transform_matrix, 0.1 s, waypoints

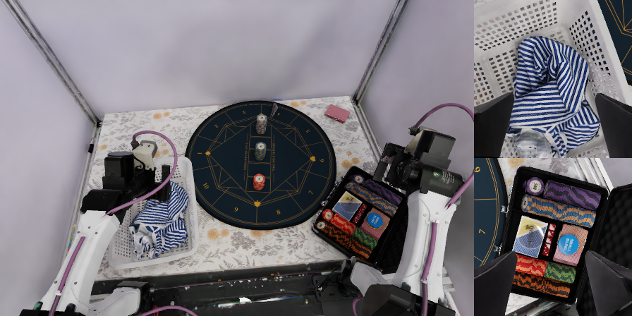R 230 -430 242, 58 -31 -76, -48 -88 -1, 74. L 306 245 185, 67 -22 -71, -28 -96 3, 88. Camera -101 15 930, 54 -3 -84, -9 -100 -2
right matrix: 0.660 -0.483 0.576 0.230 -0.374 -0.875 -0.306 -0.430 0.652 -0.014 -0.758 0.242; gripper: 0.074
left matrix: 0.689 -0.280 0.668 0.306 -0.177 -0.959 -0.220 0.245 0.702 0.033 -0.711 0.185; gripper: 0.088

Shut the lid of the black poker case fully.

right matrix: 0.590 -0.647 0.483 0.144 -0.504 -0.763 -0.405 -0.493 0.631 -0.004 -0.776 0.302; gripper: 0.075
left matrix: 0.689 -0.279 0.669 0.306 -0.176 -0.960 -0.219 0.245 0.703 0.033 -0.710 0.185
